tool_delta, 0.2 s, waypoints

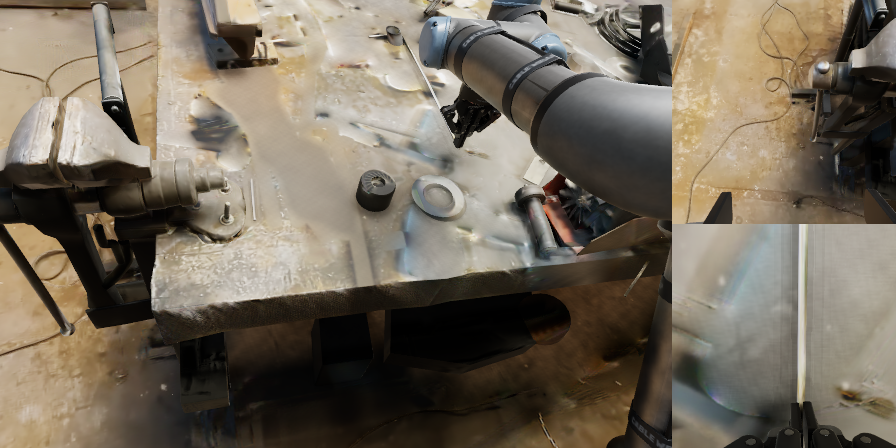R 368 675 742, 2 100 -9, 98 0 18, 5. L -454 337 169, -16 88 45, 95 0 33, 88. Camera 712, 12 80 58, 99 -15 0

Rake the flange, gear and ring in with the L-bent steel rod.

R474502504500500500495 L500500500500500500501
